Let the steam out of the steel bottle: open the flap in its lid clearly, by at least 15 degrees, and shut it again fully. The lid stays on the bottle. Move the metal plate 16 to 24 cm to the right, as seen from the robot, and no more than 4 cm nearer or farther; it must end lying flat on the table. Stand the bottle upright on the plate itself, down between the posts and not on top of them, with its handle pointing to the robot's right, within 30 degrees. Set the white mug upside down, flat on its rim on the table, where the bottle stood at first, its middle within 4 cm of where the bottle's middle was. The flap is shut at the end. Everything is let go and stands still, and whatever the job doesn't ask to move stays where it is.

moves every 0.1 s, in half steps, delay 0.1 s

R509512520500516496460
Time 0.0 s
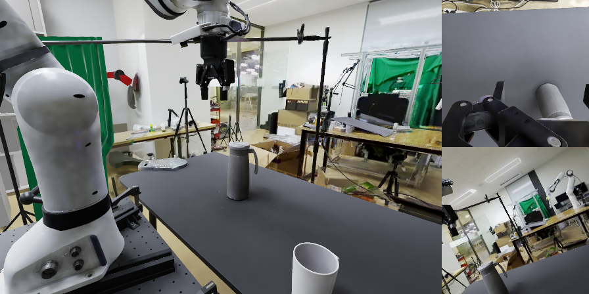C516 R496513406500600496437503578084e405431332

R519526540499530491460
R527536558499544487460
R532544567500550484460
R535546568500552484460
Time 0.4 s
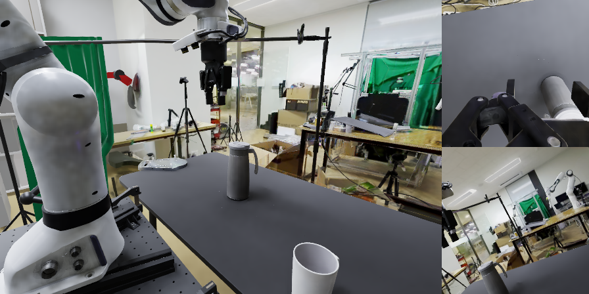C516 R498517413504600495451506587054e407429335

R538546566500554484460
R542544564500554484460
R544540564499554482463
R547536565499554482472
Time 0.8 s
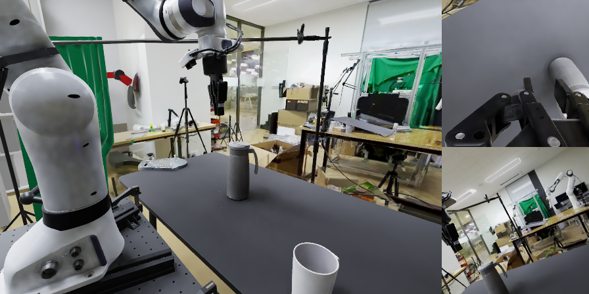C516 R501524422510599494477508597019e412428343

R549534569499554482481
R547536570499554482489
R548536571499554482500
R549538573499554482500
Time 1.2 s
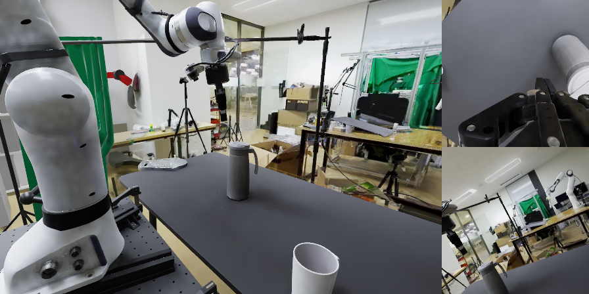C516 R505530431516598490504510599000e419427352

R549538576500554484500
R549538576500554484500
R550540578500554484500
R550540578500554484500
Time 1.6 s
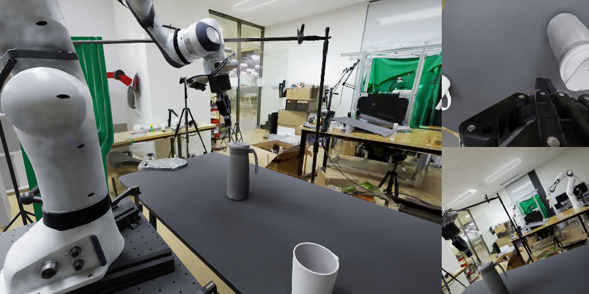C516 R510536441521596484532509595000e430427360

R547540577500554484500
R537526555499540491500
R532524551499536491500
R529518546497536490500
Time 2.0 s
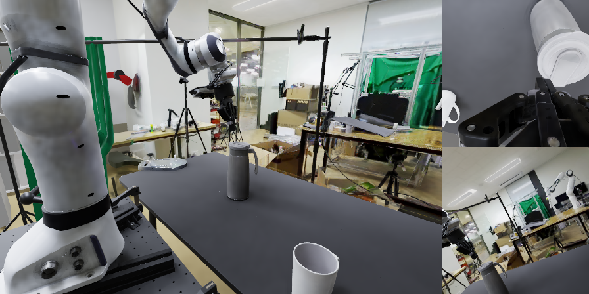C516 R514541449523595481550505586000e441430367

R526516545497534490500
R519512537498524492500
R519510533498522492500
R520508526496520493500
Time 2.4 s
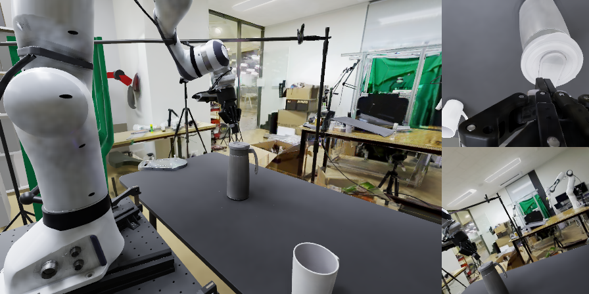C516 R516545454524594477563503577000e448433373

R519506524496518493500
R518506522496516493500
R517506520497516495500
R518504519497516495500
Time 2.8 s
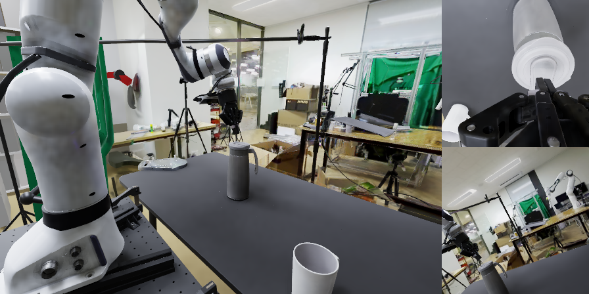C516 R517546457524594475569502573000e451435376

R518504519498516492500
R518502515496512493500
R513500511497508495500
R513496506498506497500
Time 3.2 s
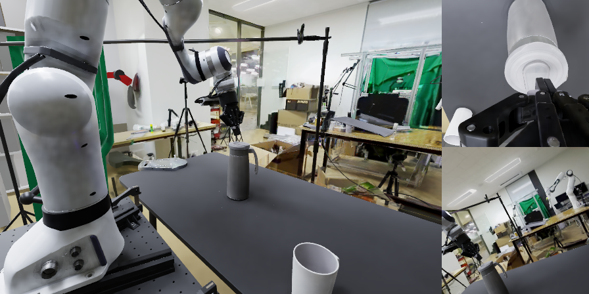C516 R518548459523594474573501568000e453437378

R511494503498504497500
R512492500495504496500
R509492499
R508496502
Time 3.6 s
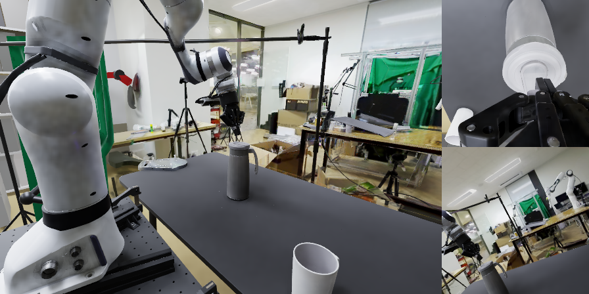C516 R519547459524593473574501567000e454438379

R504498502
hold
hold
hold
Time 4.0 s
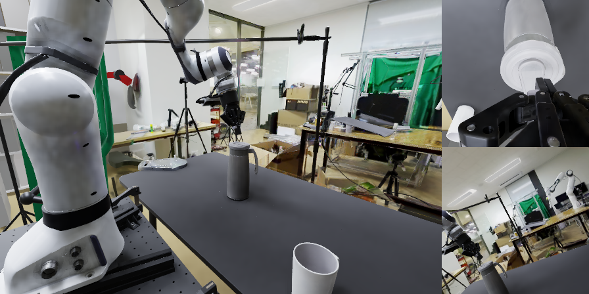C516 R519547460524593472575501567000e454438380

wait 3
R498500489503488501500
R497502479503476501500
R496510477503476501500
R496518477503480501500
R497526479502486499500
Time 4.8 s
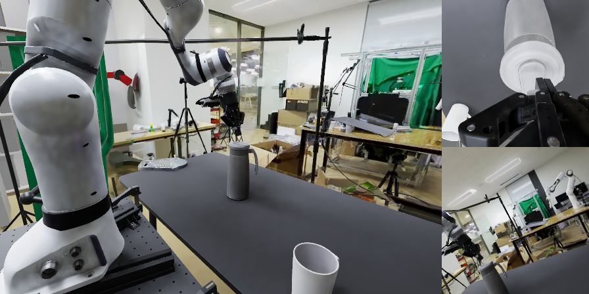C516 R519549459526593473570502572000e454438379

R497532483503490501500
R499536487504492500500
R499536491504494500500
R500534496504494500500
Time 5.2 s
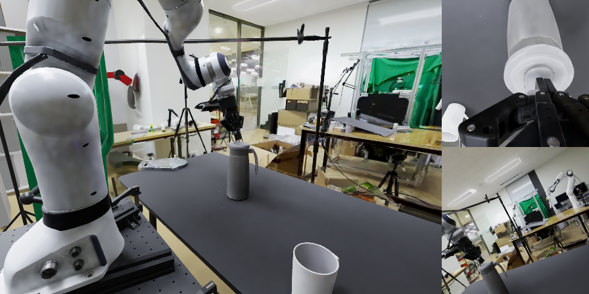C516 R519553458527592473568502573000e454438379

R499532498
R497528499
R496526498
R496526498
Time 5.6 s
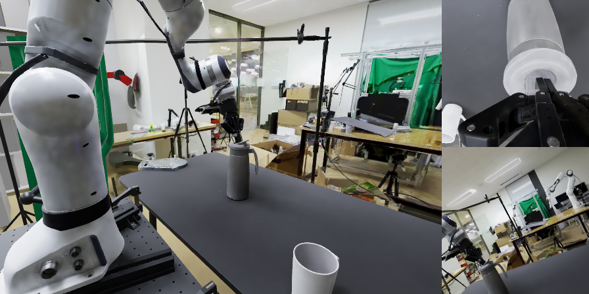C516 R520555457528592473567501574000e455438379

R495526496
R495526496
R495526496
R495510496
R495492496
R497472495
R499452491
R509446483
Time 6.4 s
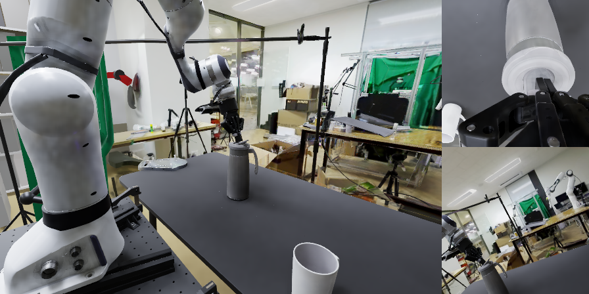C516 R520554458529592474567501574000e454438379

R513450474
R514462469
R509474472501498506500
R506486474501498506500
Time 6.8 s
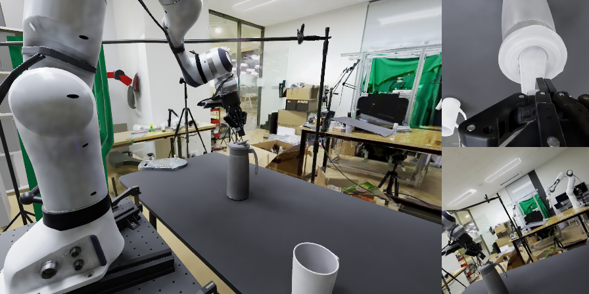C516 R523548456530592474567499574000e452436377

R502494476501498506500
R502496476501498506500
R503498473501498506500
R503500473501496506500
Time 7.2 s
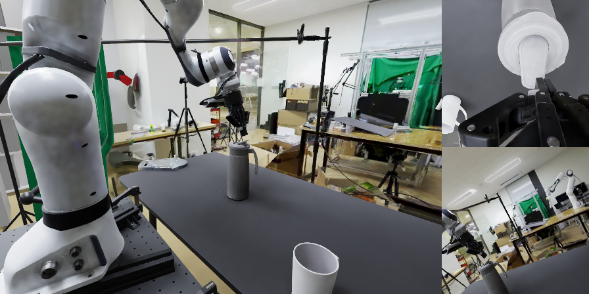C516 R525547454530592474568499574000e453436376

R500500477501496506500
R496500481503496505500
R491498484503496505500
R490498487503496505500
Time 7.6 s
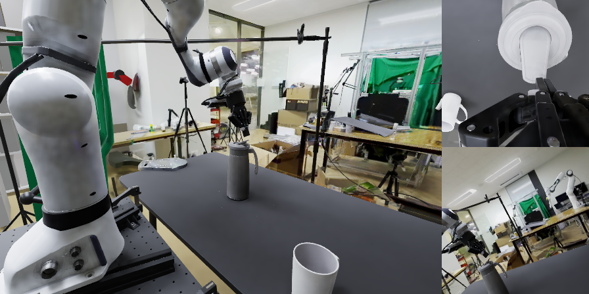C516 R527547453529592473568500574000e453436376

R490498487503496505500
R490498487503496505500
R491498489505498504500
R493496492
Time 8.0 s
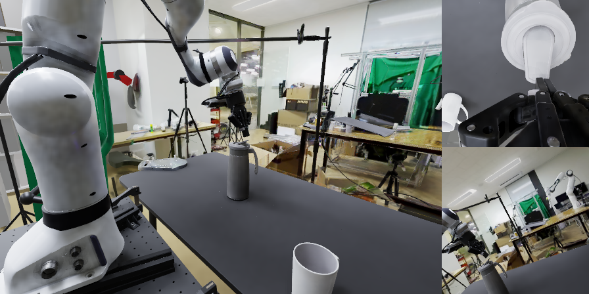C516 R527547452528592474567501574000e452436375

R494496497
R496498500
R497500502
R499502503
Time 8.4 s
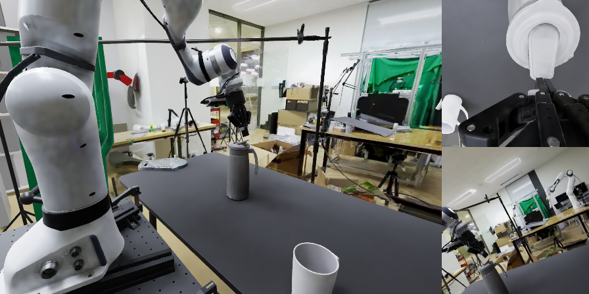C516 R526547451527593475567500574000e451435374

R502502503
R502502503
R502502503
R502502503
R502502503
R502502503
R502502503
R502502503
R502502503
R502502503
R502502503
R502502503
R502502503
R502502503
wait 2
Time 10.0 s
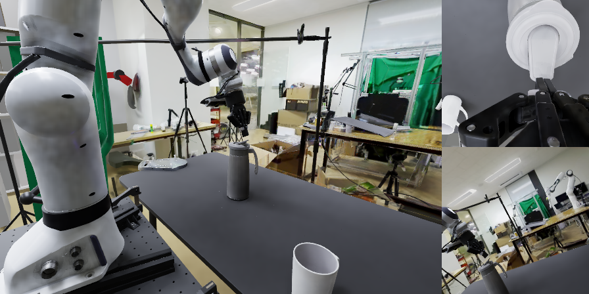C516 R526547451527593475567500575000e451435374

hold
R498514501
R498528501
R498538501
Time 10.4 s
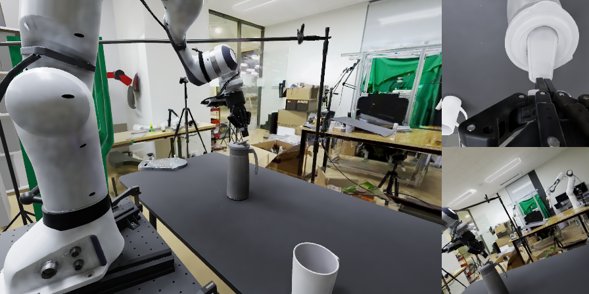C516 R526548451527593475567500574000e452435375

R500546500
R502542499
R504536495
R504526495
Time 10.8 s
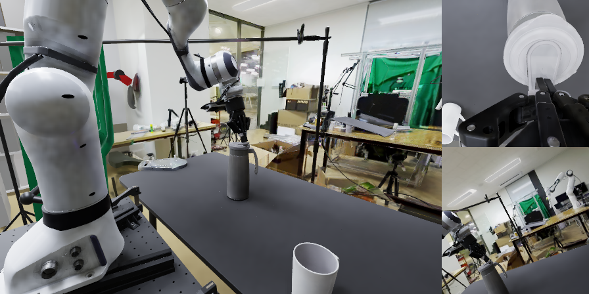C516 R525554452525594476567501574000e454437376

R505518493497498495500
R503522494
R503524494
R502524492
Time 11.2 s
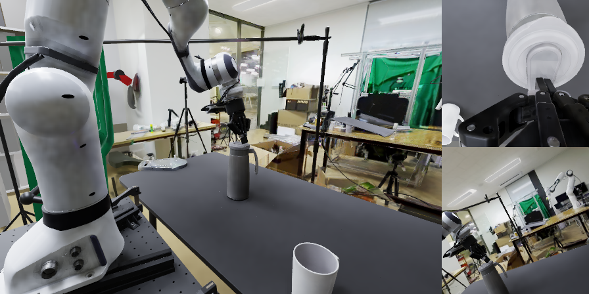C516 R525554452526594476567501574000e455437377

R500524493
R500522493
R500522493
R500502493
R500482493
R502458492
R503434489
R503424485
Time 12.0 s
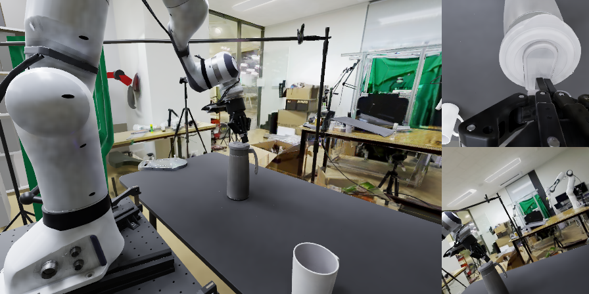C516 R526553453526594476567500574000e455437376

R500424479
R497444479
R492464479
R492480479
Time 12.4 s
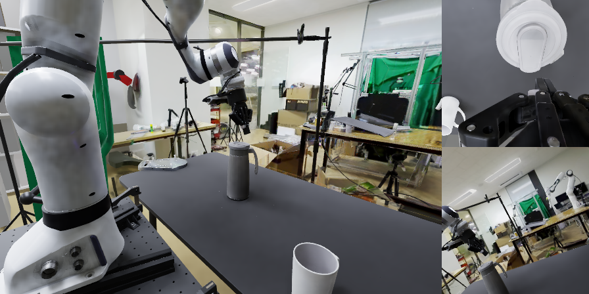C516 R527544453527593477567499574000e452435375

R492486482
R492488482
R492488482
R493488483
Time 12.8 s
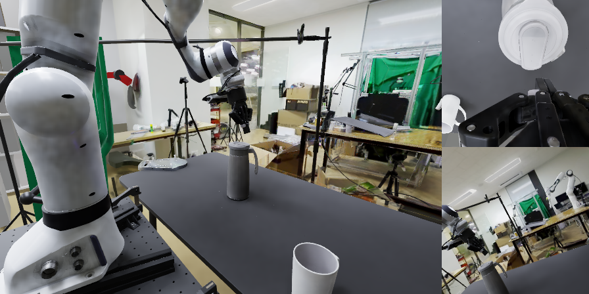C516 R527544452527593476567500574000e451435374

R495490487
R495494491
R496498493
R495502496
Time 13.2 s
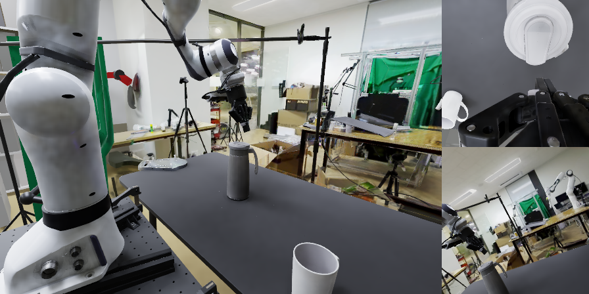C516 R527542451527593475567501575000e450434374

R499504498
hold
hold
R502500503
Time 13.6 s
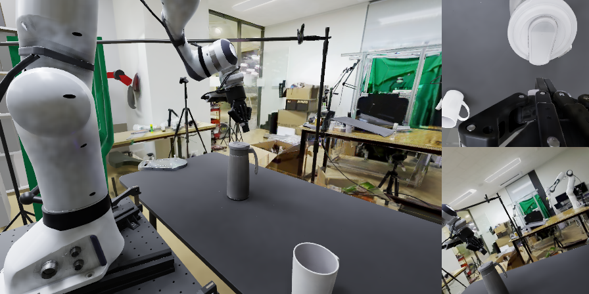C516 R526542451527593475566501575000e450434373

R502500503
R500500504
R500500504
R502500503
R502500503
R502500503
R502500503
R502500503
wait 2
R479508519503496501540
R455516538505492504540
R433524553504490507540
R442522540501492506538
